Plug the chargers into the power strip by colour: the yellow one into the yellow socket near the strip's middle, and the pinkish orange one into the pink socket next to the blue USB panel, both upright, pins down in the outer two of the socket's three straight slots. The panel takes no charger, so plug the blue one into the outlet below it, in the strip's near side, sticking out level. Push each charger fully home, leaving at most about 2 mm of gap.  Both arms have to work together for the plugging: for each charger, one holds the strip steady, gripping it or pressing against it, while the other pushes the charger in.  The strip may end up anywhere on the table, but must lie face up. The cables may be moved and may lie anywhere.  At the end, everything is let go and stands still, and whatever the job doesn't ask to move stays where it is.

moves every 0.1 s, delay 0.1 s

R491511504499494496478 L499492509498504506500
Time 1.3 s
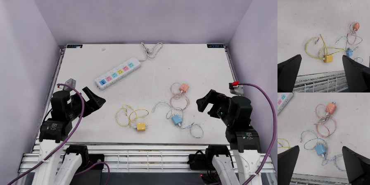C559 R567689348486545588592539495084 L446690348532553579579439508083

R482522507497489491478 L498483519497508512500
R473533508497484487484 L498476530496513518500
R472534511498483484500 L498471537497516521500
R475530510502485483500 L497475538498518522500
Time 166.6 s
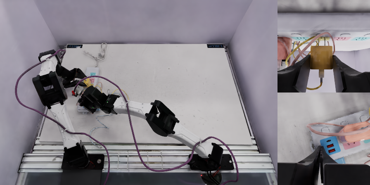C559 R417735366421554528534502594000 L416728401554584498504500600042

R512514502498501494500
R512514502498501494500
R512514502498501494500
R512514502498501494500
R512514502498501494500
R512514502498501494500 L500501500
R512514502498501494500 L500502500500500499490
R512514502498501494500 L500505500
R512514502498501494500 L500506499499500499490
R512514502498501494500 L500506499
R512514502498501494500 L500506499
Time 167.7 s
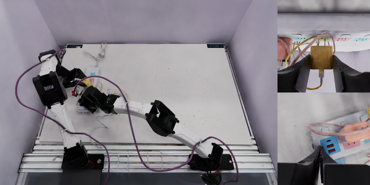C559 R417735366421554528534502594000 L416728401554584497504501600042

R512514502498501494500 L500504500
R512513502498501494500 L500504500
R512514502498501494500 L500504500
R512514502498501494500 L500504500
R512514502498501494500 L500503500
R512514502498501494500 L500503500
R512514502498501494500
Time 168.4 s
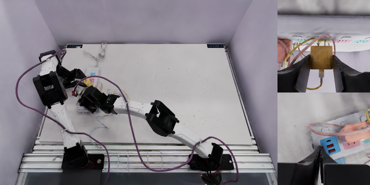C559 R417735366421554528534502594000 L416729401554584496504502600042

R512514502498501494500
R512514502498501494500
R512514502498501494500
R512514502498501494500 L500502500
R512514502498501494500 L500503500502499501490
R512514502498501494500 L500503500
R512514502498501494500
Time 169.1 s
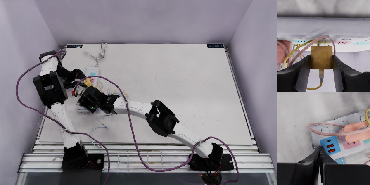C559 R417735366421554528534502594000 L417731401555583497503501600042

R505504499499500497500 L499497500
R499494497500500501500 L498498500
R504480498 L499498500
R510467500 L498498500
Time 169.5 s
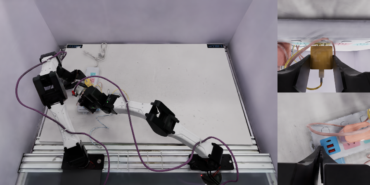C559 R417735366421554528534502594000 L417731401555583498503501600042

R512462500 L499498500
R520451506500499501500 L499498500
R524441511501498504500 L499498500
R521437513502498506500 L499498500
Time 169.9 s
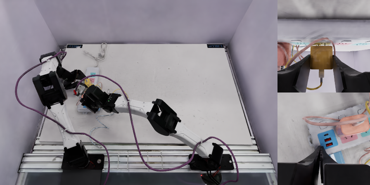C559 R423735367424559527535502594000 L417731401555584498502501600042

R522430518504497509500 L499498500
R506428513506497513500 L499498500
R496428504507495514500
R485427499507495515500
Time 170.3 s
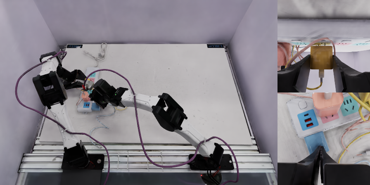C559 R433735372428564527538503593000 L417731401554584498503501600042

R481430496507495516500
R481431496507496515500
R481431496507496515500
R491427504508496516500
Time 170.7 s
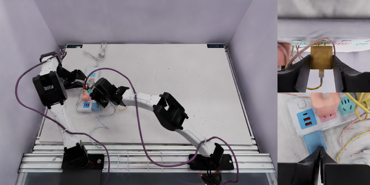C559 R433732372427563526536504593000 L417731401554584498503501600042

R499430510508496515500
R502445510506497512500
R508464513505498509500
R513482515503500505500
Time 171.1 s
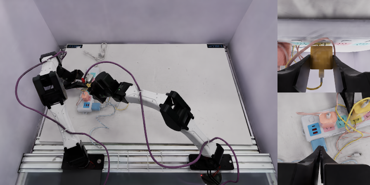C559 R432716373419552526532502595000 L417731401554584498503500600042

R516491514502500503500
R513486513502500504500
R509478511503499506500
R507474510504499507500
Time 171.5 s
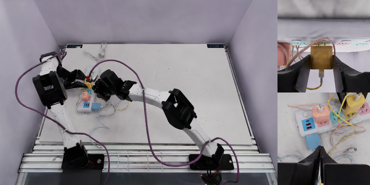C559 R437719375420554525532503595000 L417731401554584498503500600042

R506473509504499507500
R506476509504500506500
R506478510503500505500
R505481509503500505500
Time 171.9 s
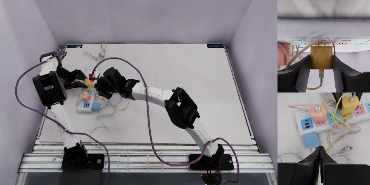C559 R439716376418552525531503595000 L417731401554584498503500600042

R503483507503500504500
R502484506503500504500
R500484504503500504500
R500484504503501504500
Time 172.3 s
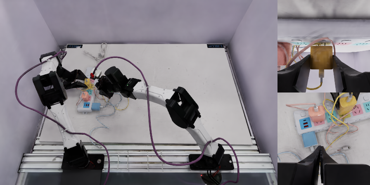C559 R440716377418551525530502595000 L417730401554584498503500600042

R500484504502501504500
R500484505502501503500
R499487505502501503500
R500493504
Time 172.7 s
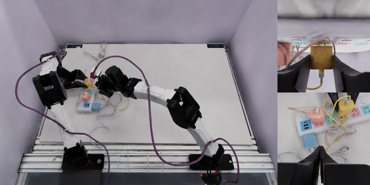C559 R440712378416548526530501595000 L417730401553584498503501600042

R499498502
hold
hold
hold
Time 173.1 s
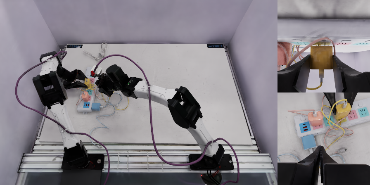C559 R440711378416547527531501595000 L417730401553584498503501600042

R490504507501500505525
R481507515503500510525
R482508514502500509522
R478517516502500510500
R478526516500500508500
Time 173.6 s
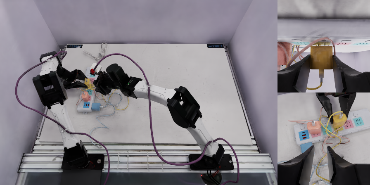C559 R436708381412538529531499595025 L417730401553584498503501600042

R477528515500500508500
R482526511499500506500
R485523509499500505500
R486520508499500504500
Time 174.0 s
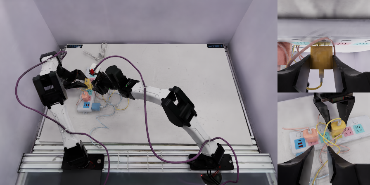C559 R431712384410532529531500595025 L417730401553584498503501600042

R486519508500500504500
R487524507499500503500
R489528506
R488528505498500502500
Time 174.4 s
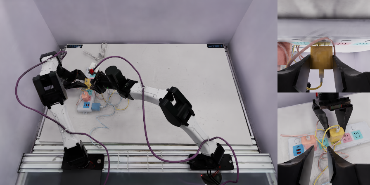C559 R428711386408526530531499595025 L417730401553584498503501600042

R489528505
R491526503
R493524502
R495523500
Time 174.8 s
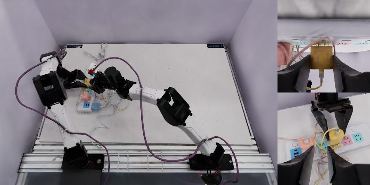C559 R426713388408524530531499595025 L417730401553584498503501600042

R495522500
R496523500497499499500
R496524500497499499500
R497524499497499498500
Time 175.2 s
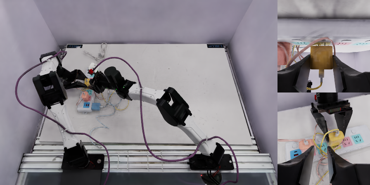C559 R425713388407523530531499595025 L417730401553584498503501600042

R499519499497500498500
R499507499
R499496500
R499493500
